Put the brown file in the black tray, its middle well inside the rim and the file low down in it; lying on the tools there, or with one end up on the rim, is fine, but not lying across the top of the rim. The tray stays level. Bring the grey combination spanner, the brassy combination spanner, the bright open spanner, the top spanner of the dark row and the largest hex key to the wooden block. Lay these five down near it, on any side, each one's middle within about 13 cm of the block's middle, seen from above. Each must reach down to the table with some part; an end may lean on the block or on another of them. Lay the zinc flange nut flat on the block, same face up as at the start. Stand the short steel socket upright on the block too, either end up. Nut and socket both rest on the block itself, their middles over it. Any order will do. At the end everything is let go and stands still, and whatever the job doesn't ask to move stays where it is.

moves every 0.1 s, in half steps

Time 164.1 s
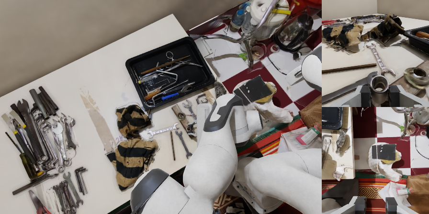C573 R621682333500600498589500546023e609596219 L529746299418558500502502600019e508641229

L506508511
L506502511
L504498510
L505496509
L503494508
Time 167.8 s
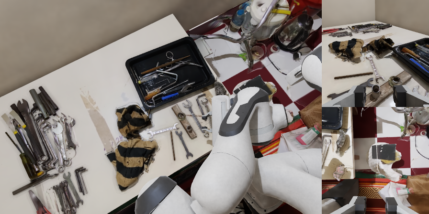C573 R621682333500600498589500546023e609596219 L540725300418557504504499600031e511637224

L497496492
L498494495
L499496497
L500496500
L500496500
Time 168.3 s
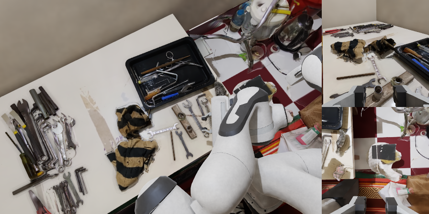C573 R621682333500600498589500546023e609596219 L540724300418557502503500600031e511637224

hold
hold
hold
hold
hold
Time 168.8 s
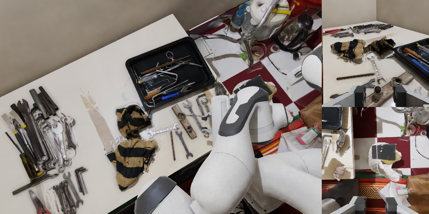C573 R621682333500600498589500546023e609596219 L540724300418557502503500600031e510636224

hold
hold
hold
hold
hold
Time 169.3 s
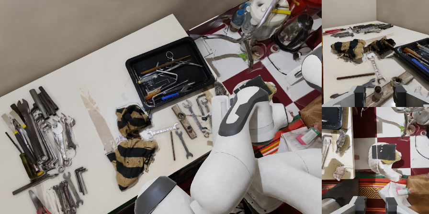C573 R621682333500600498589500546023e609596219 L540724300418557502503500600031e510636224

hold
hold
hold
hold
hold
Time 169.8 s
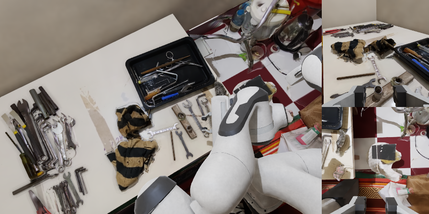C573 R621682333500600498589500546023e609596219 L540724300418557502503500600031e510636224

done
